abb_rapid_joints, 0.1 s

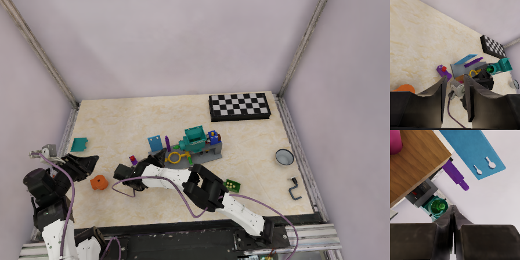R joints 66 141 116 -51 67 -58, 349 65 130, 87 -29 -40, 50 57 66, 0. L joints 28 36 33 -11 41 -26, 267 307 252, 95 -24 -21, -7 -81 58, 32. Camera -131 -43 983, 56 -3 -83, -6 -100 0
T_ROB_R: MoveAbsJ [66.1,141.2,115.6,-51.3,67.0,-58.2], vmax, fine, tool0;
T_ROB_R: g_MoveTo 0.0;
T_ROB_L: MoveAbsJ [27.6,36.0,32.7,-11.4,40.5,-26.4], vmax, fine, tool0;
T_ROB_L: g_MoveTo 31.9;

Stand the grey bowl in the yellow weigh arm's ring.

T_ROB_R: MoveAbsJ [66.8,138.7,112.2,-53.3,66.8,-53.7], vmax, fine, tool0;
T_ROB_R: g_MoveTo 33.0;
T_ROB_L: g_MoveTo 30.9;
